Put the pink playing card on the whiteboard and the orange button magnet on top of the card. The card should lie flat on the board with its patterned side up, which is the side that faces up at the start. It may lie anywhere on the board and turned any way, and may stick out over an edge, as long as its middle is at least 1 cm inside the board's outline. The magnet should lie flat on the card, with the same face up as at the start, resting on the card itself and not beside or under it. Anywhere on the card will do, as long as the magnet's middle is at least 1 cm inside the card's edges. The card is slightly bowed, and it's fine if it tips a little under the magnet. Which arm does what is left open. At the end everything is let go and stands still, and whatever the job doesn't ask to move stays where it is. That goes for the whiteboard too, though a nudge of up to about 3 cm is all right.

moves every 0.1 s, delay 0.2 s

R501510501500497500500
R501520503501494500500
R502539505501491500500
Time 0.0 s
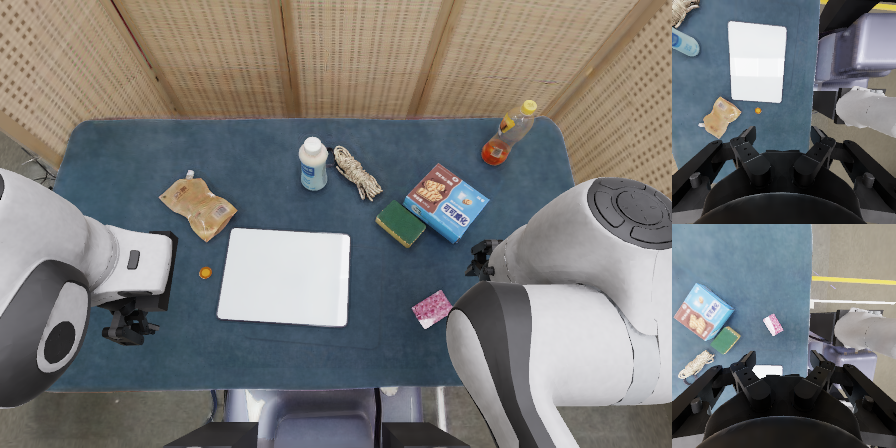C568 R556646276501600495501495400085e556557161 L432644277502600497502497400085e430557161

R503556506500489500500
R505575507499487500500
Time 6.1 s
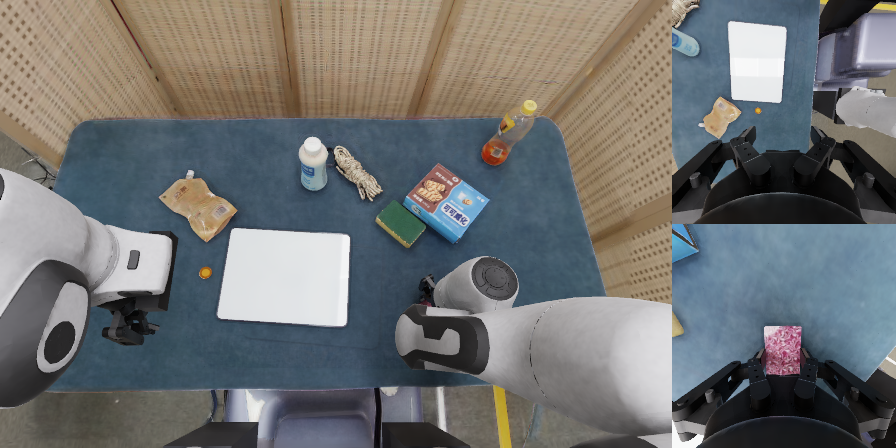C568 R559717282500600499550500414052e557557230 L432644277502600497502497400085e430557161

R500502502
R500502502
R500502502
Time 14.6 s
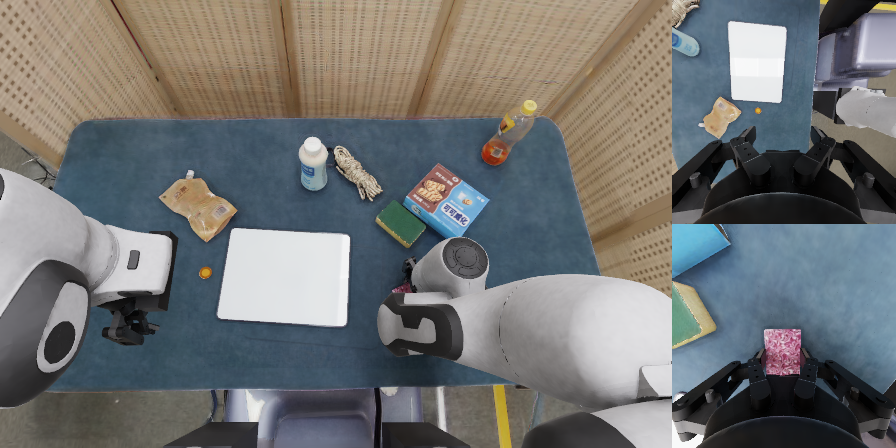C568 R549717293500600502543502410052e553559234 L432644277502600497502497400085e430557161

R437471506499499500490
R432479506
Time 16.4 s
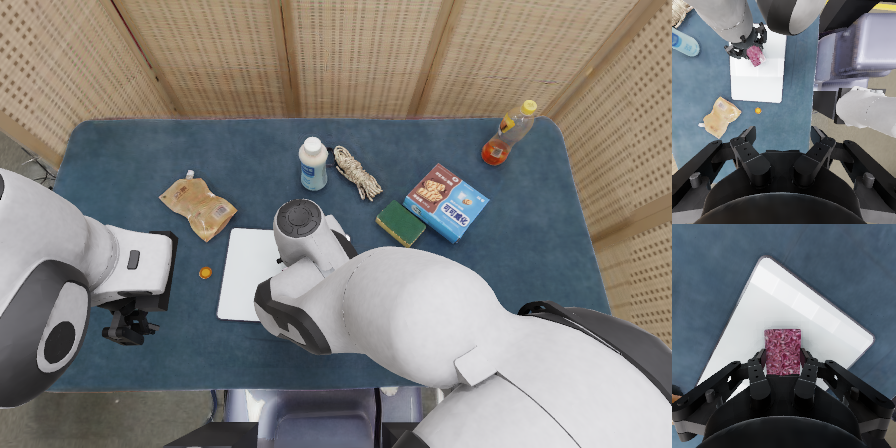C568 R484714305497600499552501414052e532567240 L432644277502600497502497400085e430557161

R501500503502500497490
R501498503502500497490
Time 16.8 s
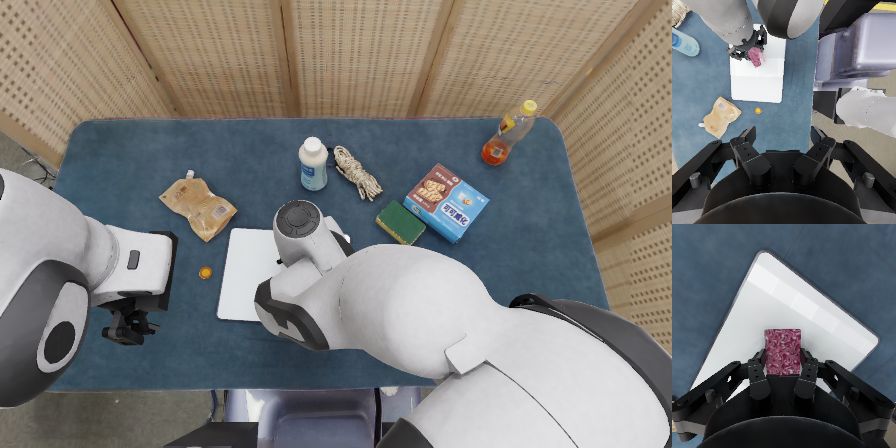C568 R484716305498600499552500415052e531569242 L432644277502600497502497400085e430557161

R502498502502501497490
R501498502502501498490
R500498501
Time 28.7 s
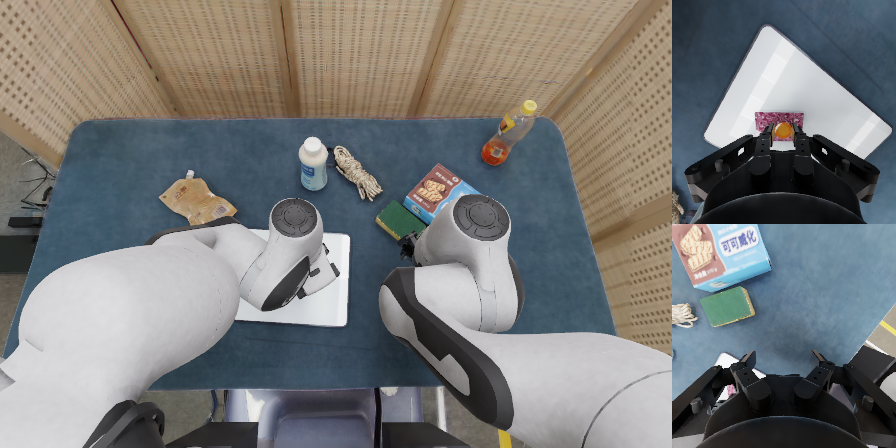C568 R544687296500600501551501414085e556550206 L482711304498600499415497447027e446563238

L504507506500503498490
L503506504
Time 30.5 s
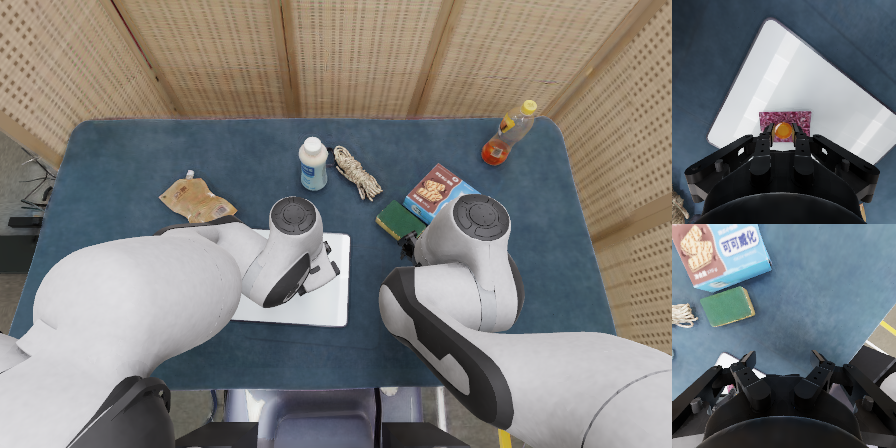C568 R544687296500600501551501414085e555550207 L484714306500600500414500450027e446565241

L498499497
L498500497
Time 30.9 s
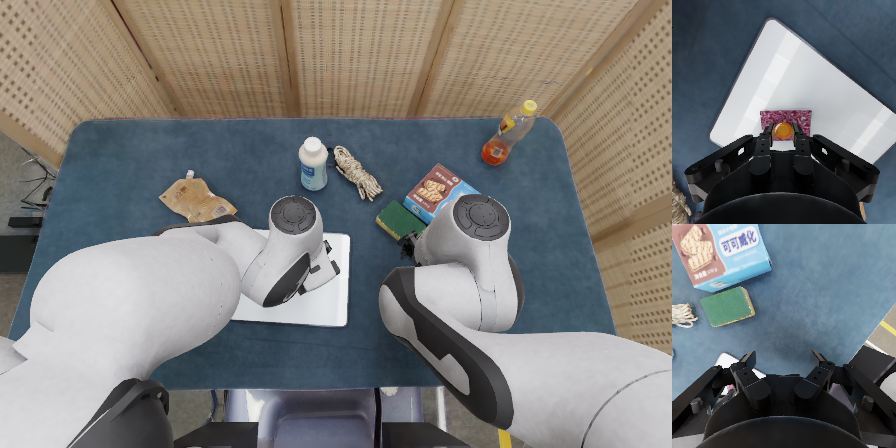C568 R544687296500600501551501414085e555550207 L484713306500600500414500450027e446564241

L499500498
hold
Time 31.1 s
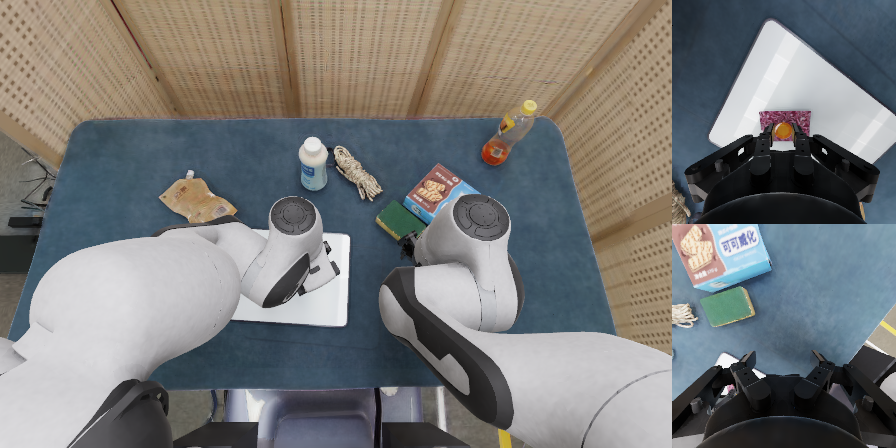C568 R544687296500600501551501414085e555550207 L484713306500600500414500450027e446564241

L500500497
L501501495
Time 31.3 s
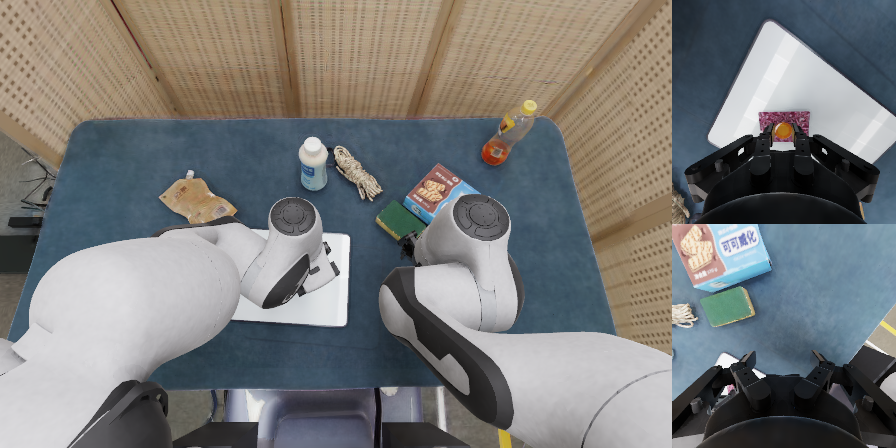C568 R544687296500600501551501414085e555550207 L484713305500600500414500450027e446564241

L501503496
L501504497
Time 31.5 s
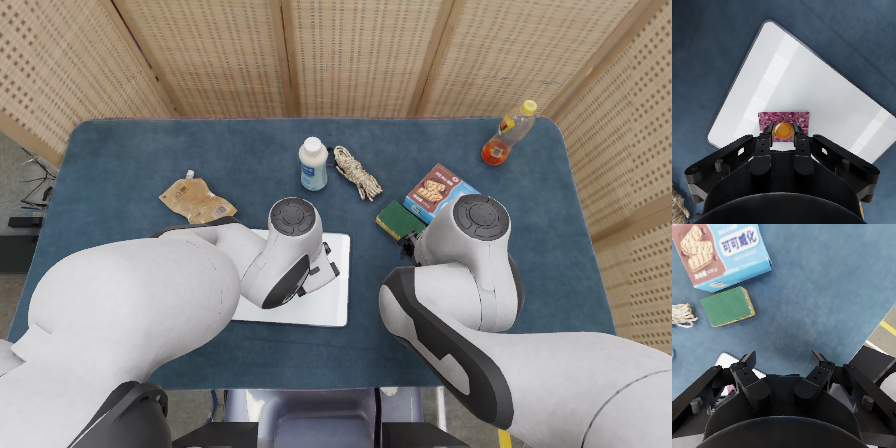C568 R544687296500600501551501414085e555550207 L484713305500600500414500450027e446564240

L501504499500499500525
L501503501501499500525
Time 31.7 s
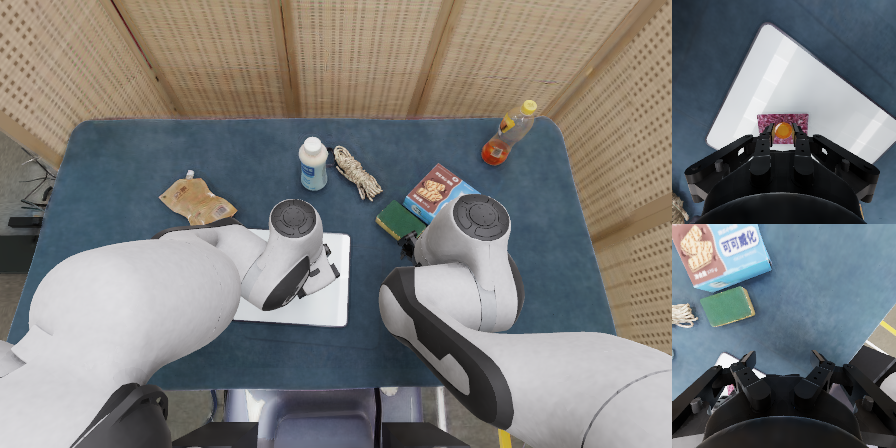C568 R544687296500600501551501414085e555550207 L484713304500600499413499450027e446564240

L501502502501499500525
L501502502501499499516
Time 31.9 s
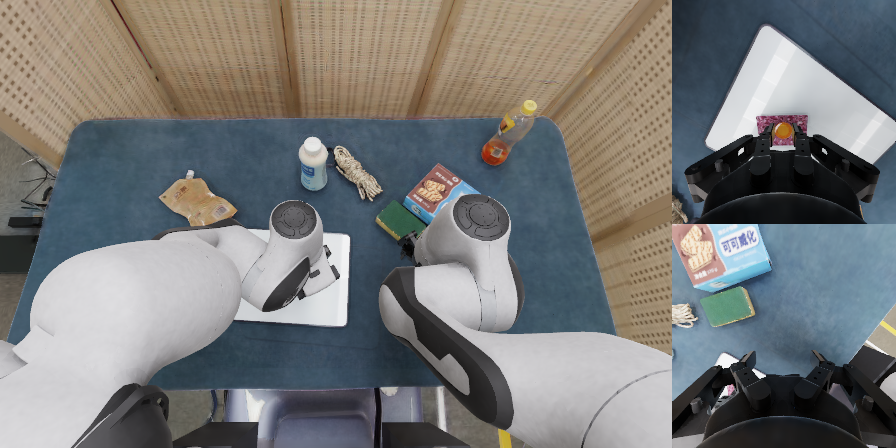C568 R544687296500600501551501414085e555550207 L484714304500600499413499450031e446564240

L501498502
L501494502
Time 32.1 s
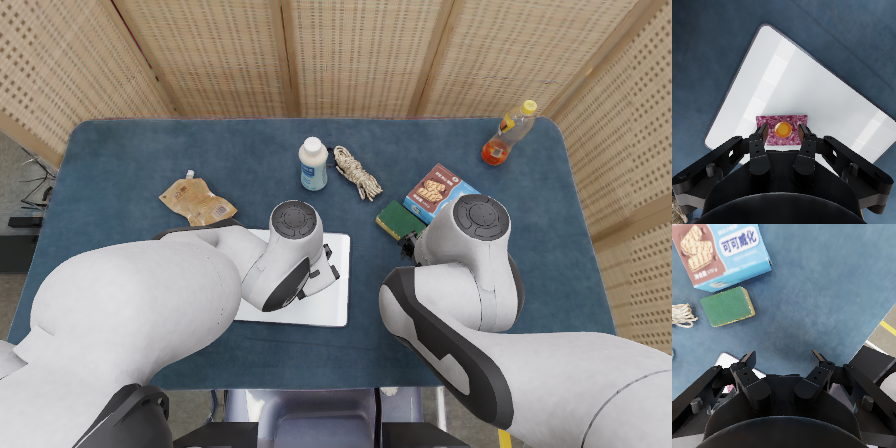C568 R544687296500600501551501414085e555550207 L484714304500600499413499450050e446564240

L501483502
L501474502
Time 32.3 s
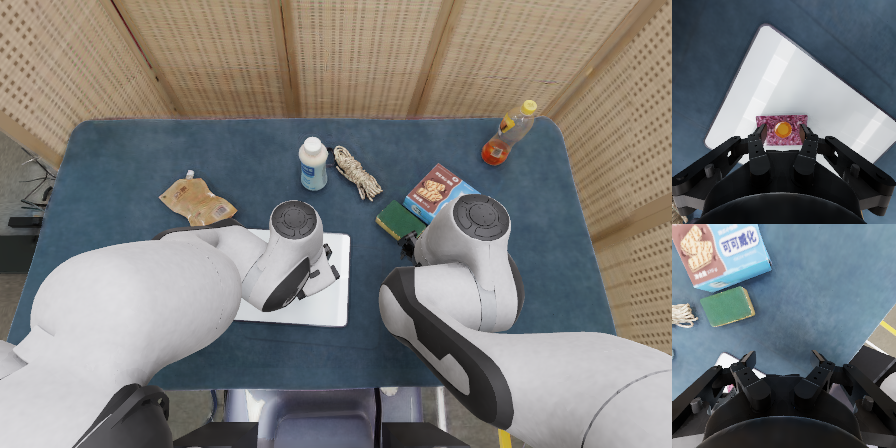C568 R544687296500600501551501414085e555550207 L484714304500600499413499450052e446564240

L501462500
L501453498
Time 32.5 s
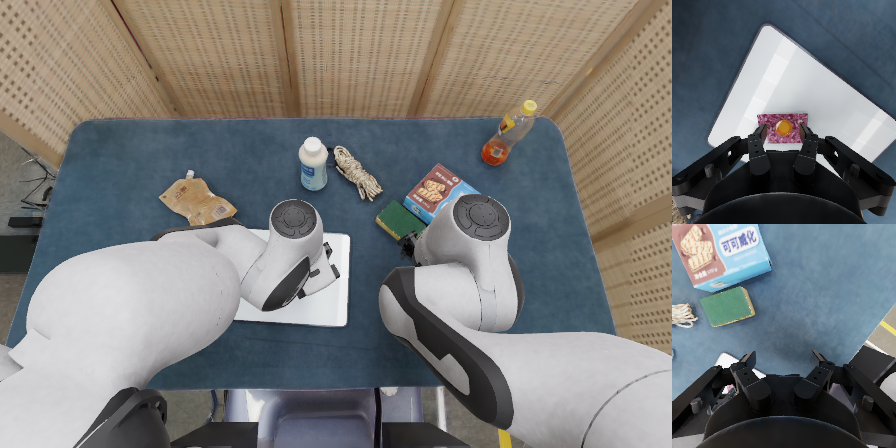C568 R544687296500600501551501414085e555550207 L484712304500600500413500450052e446563239

L501453497
L500457496
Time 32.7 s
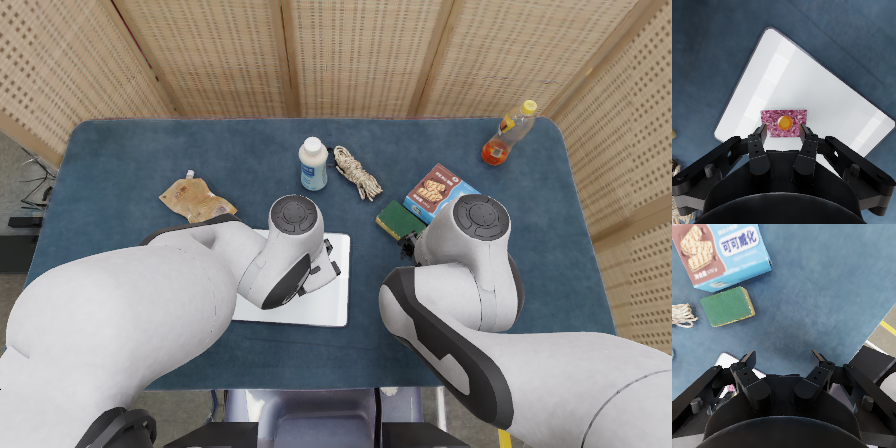C568 R544687296500600501551501414085e555550207 L484707305499600501414500450052e445561236

L499469495
L499479495
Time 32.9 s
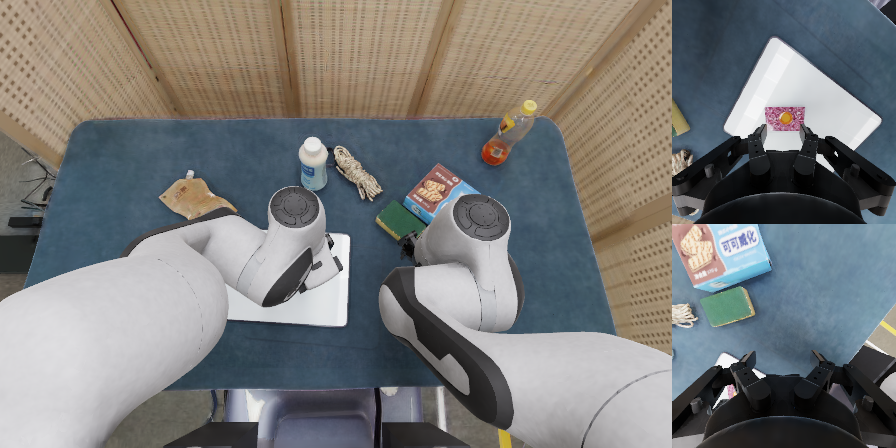C568 R544687296500600501551501414085e555550207 L484700305499600501414500449052e444558231

L499490496
L500497497497500498500
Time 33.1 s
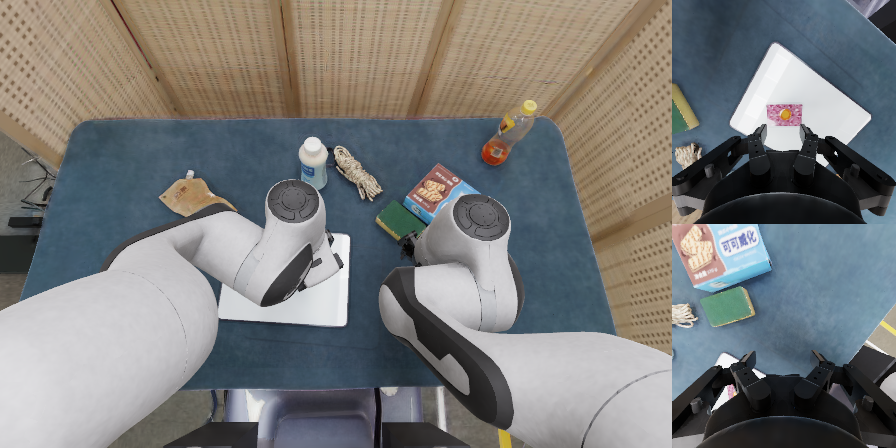C568 R544687296500600501551501414085e555550207 L484694305499600502414500449052e443556226

L501501498497500498500
L502502498498500498500
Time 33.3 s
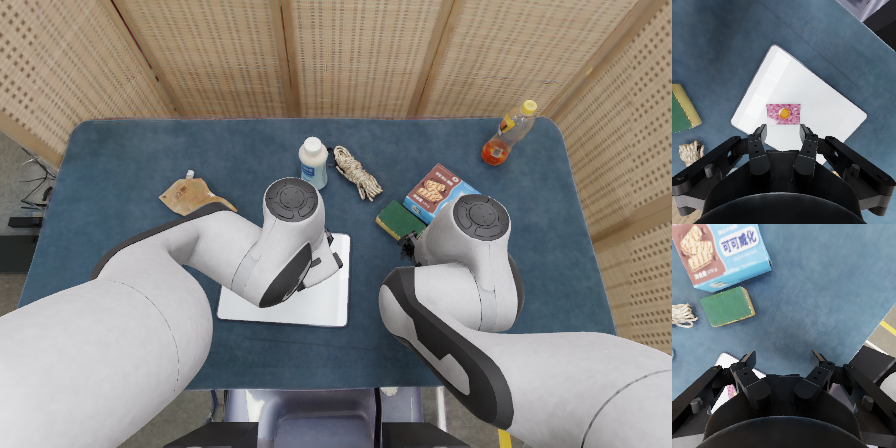C568 R544687296500600501551501414085e555550207 L484693305498600502414500449052e442555224

L503502499498501498500
L503502499498501498500
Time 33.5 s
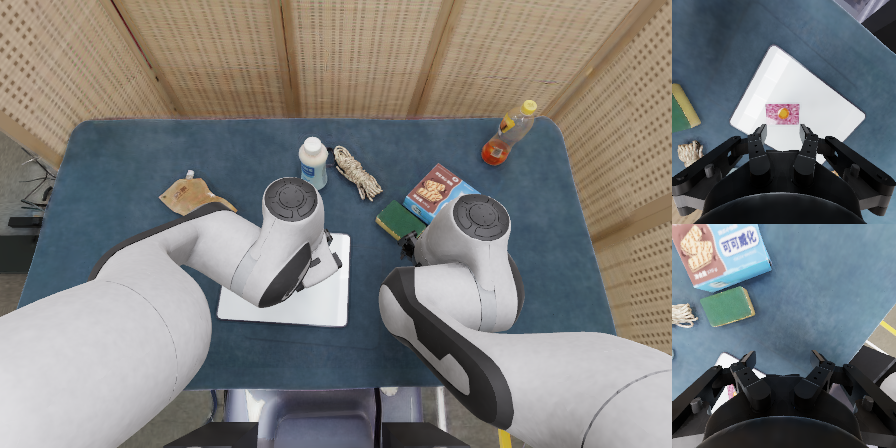C568 R544687296500600501551501414085e555550207 L483693305498600501414499449052e442555224

L502502499
L501502500
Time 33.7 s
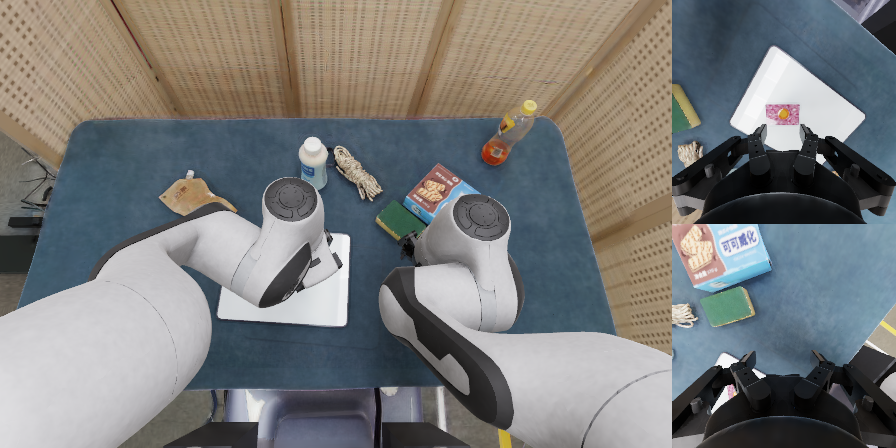C568 R544687296500600501551501414085e555550207 L484693304499600501414499449052e442555224

L501502501
L501502501
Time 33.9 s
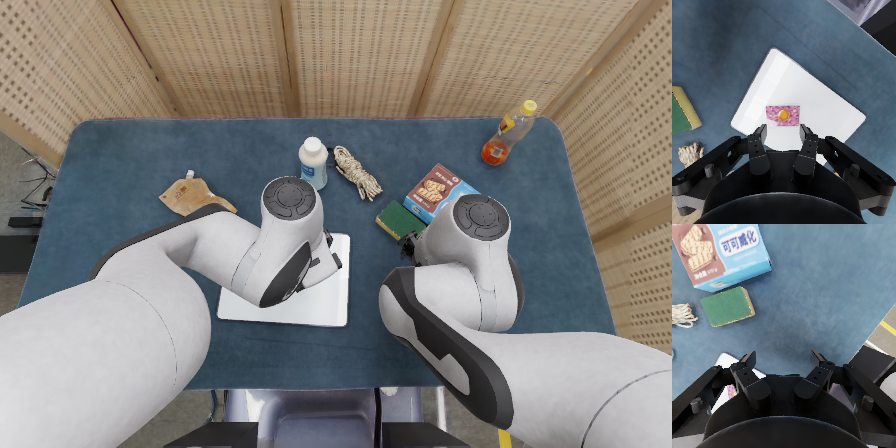C568 R544687296500600501551501414085e555550207 L484693304500600500414500449052e442555224

L502502501
L502502501
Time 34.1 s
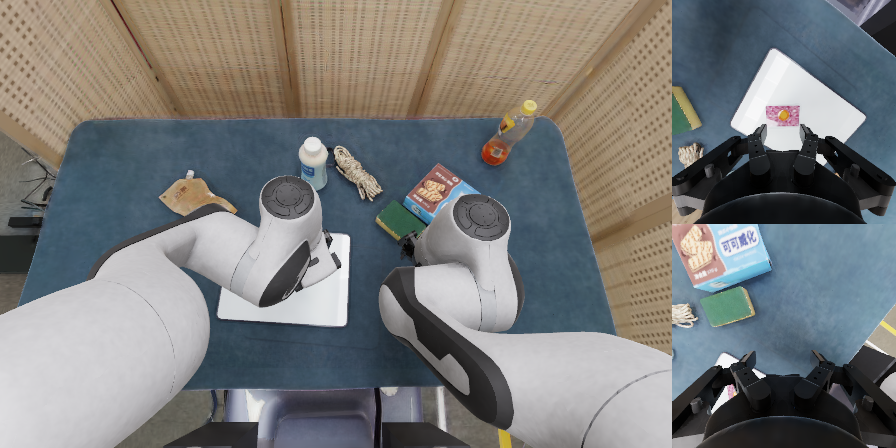C568 R544687296500600501551501414085e555550207 L484693304500600500414500449052e442555224

L502501501
L501501501
L501501502
L501501502
L501501502
L501501502
L501501502
L501501502
hold
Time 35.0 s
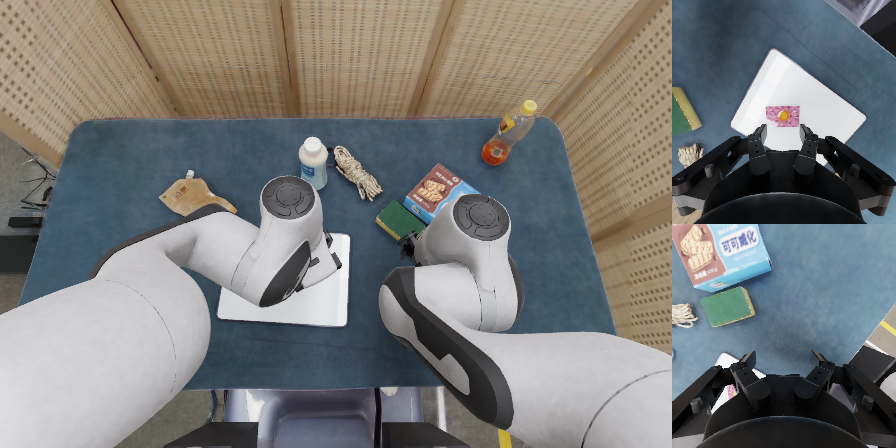C568 R544687296500600501551501414085e555550207 L484693304500600500414500450052e442555225

hold
hold
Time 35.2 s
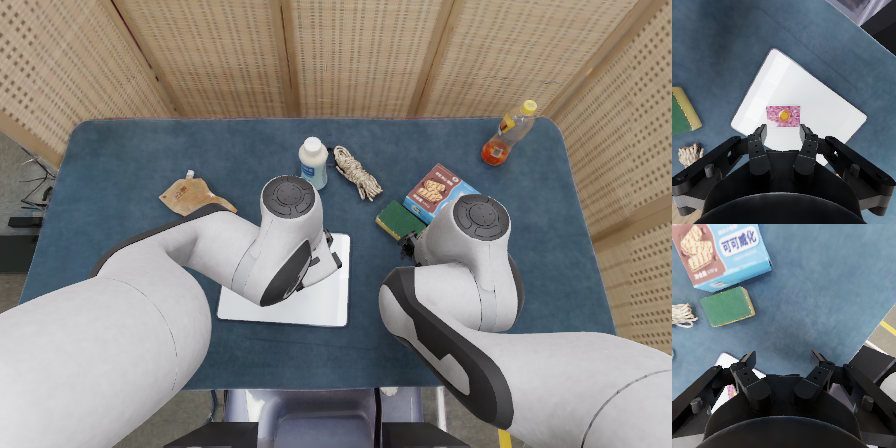C568 R544687296500600501551501414085e555550207 L484693304500600500414500449052e442555225

hold
hold
